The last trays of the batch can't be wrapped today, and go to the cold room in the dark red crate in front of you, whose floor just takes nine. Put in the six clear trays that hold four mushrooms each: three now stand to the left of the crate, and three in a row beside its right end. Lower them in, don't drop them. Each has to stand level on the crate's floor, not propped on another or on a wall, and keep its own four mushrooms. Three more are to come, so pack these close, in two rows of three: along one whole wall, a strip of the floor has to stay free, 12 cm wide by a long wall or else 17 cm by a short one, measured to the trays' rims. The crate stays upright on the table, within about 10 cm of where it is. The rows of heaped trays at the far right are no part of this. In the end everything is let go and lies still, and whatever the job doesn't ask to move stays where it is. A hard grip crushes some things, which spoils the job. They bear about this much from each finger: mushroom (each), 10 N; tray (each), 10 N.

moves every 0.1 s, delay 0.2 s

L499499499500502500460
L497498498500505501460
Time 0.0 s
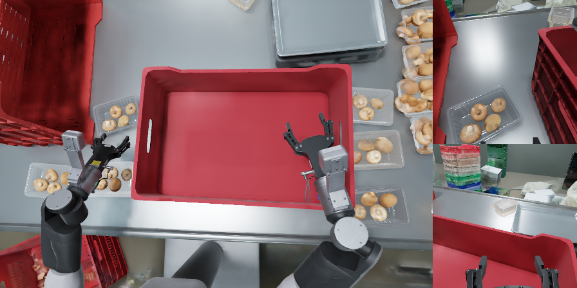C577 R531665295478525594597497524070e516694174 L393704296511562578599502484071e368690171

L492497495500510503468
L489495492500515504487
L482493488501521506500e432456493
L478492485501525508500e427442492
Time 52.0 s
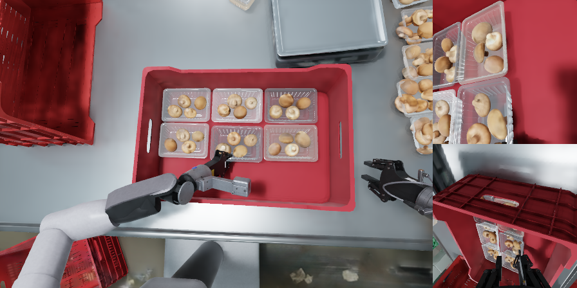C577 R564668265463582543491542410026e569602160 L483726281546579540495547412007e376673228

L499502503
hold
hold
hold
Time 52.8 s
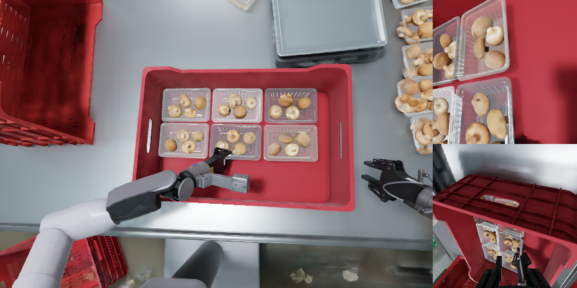C577 R564668265463582543491542410026e569602160 L482728283545580540495547412012e376673228

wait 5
L499498499
L498495498
L494490495500500502500
L491486493499500503500
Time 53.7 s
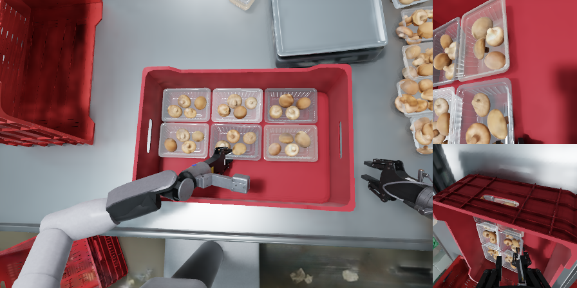C577 R564668265463582543491542410026e569602160 L482727282545580540495547412025e376672228

L489478490499501502500
L485473487498501502500
L480461484498506500500
L478450483498510497500
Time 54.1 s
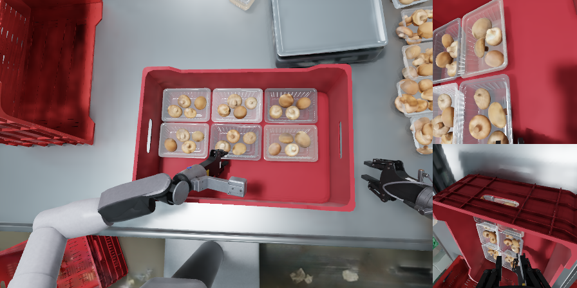C577 R564668265463582543491542410026e569602160 L478721279543582539493545411025e371669230

L475442484500511495500
L476439481501511493500
L478442477502507495500
L480445475502503497500
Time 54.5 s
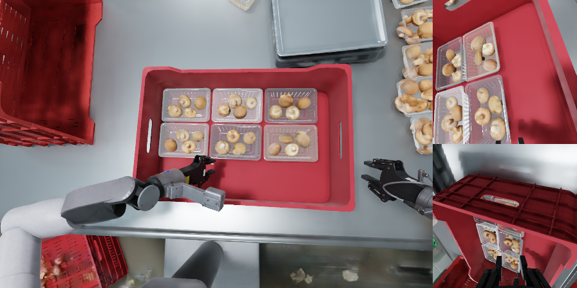C577 R564668265463582543491542410026e569602160 L470701270551581529483543411025e359660231

L487454475
L489463481
L493476486
L496484492
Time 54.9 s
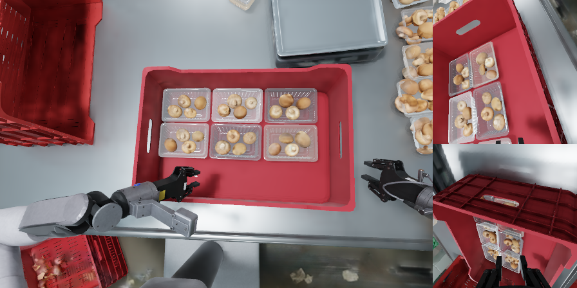C577 R564668265463582543491542410026e569602160 L463682261556579527481544412025e349652229

L498493496
L499497499
hold
hold
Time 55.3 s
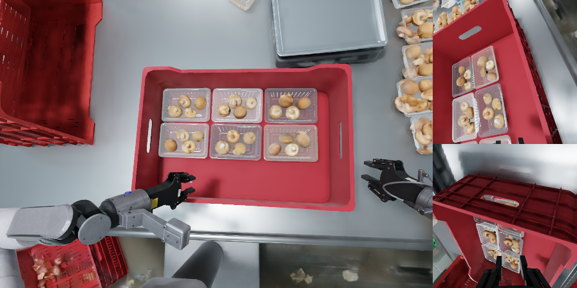C577 R564668265463582543491542410026e569602160 L461676258556578528481545413025e348650229

hold
hold
hold
hold
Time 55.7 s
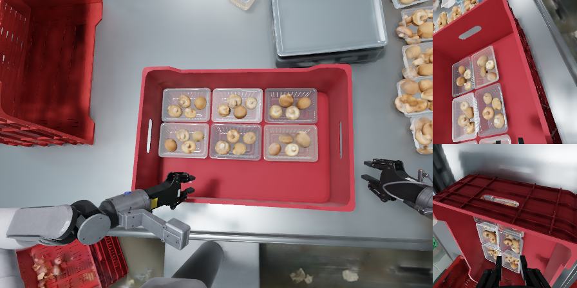C577 R564668265463582543491542410026e569602160 L461676258556578528481545413025e348650229

hold
hold
hold
hold
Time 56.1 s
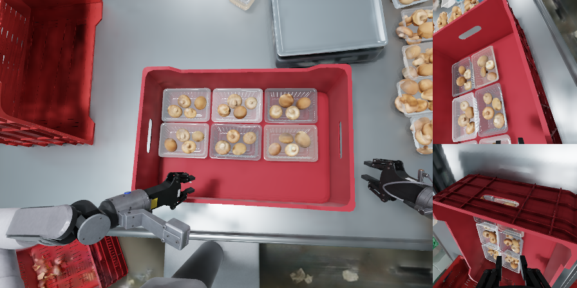C577 R564668265463582543491542410026e569602160 L461676258556578528481545413025e348650229

hold
hold
hold
hold
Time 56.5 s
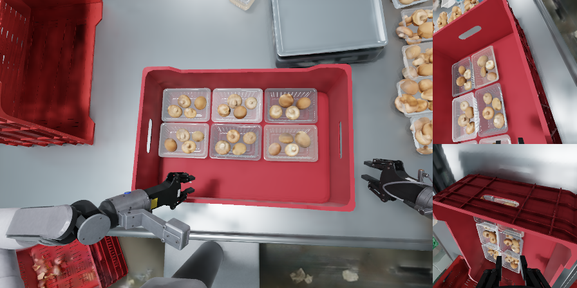C577 R564668265463582543491542410026e569602160 L461676258556578528481545413025e348650229

done
